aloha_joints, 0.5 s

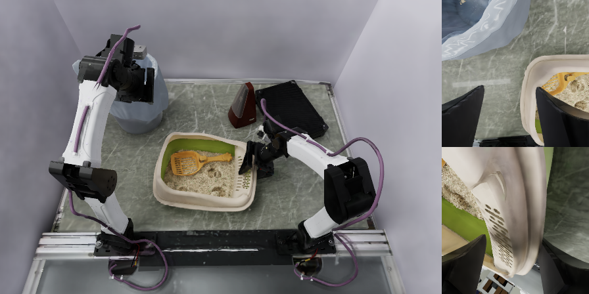R joints 20 90 56 -42 -29 30, 229 -116 86, 4 53 -85, -9 -84 -53, 60. L joints -10 102 126 -79 -3 -6, 383 243 311, 58 -4 -82, -7 -100 1, 67. Camera -177 8 946, 52 -3 -86, -1 -100 2
[-0.182, 1.785, 2.196, -1.375, -0.057, -0.098, 0.76, 0.352, 1.562, 0.984, -0.730, -0.510, 0.529, 0.69]

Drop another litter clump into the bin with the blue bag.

[-0.334, 1.718, 2.058, -1.528, -0.116, -0.247, 0.76, 0.352, 1.562, 0.984, -0.730, -0.510, 0.529, 0.23]
